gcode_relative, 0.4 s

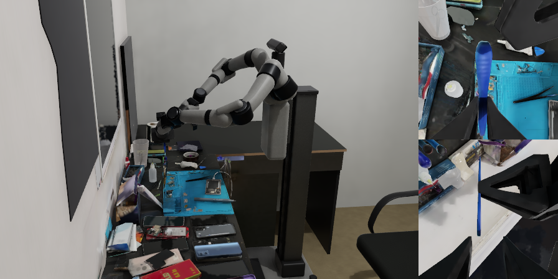R 500 -26 271, 67 52 -53, 3 69 72, 31. L 518 27 219, -5 -69 -72, -100 0 8, 8. Camera 499 1796 872, -10 -93 -34, -99 11 0

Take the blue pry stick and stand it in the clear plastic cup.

T1 G91 G1 X0.0 Y0.0 Z0.0 A0.0 B0.0 C0.0 S31.7
T2 G91 G1 X-0.1 Y0.0 Z-0.6 A0.1 B0.3 C0.2 S4.3
